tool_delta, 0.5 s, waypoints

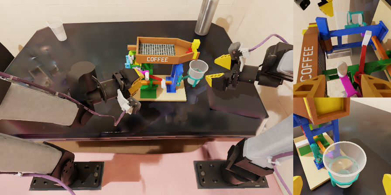R 243 408 409, -80 30 51, 54 1 84, 92. L -22 402 348, 86 16 48, -18 98 0, 37. Camera 547, 0 82 57, 100 0 0

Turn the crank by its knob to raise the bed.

R500500500500500500501 L495496510502497501499
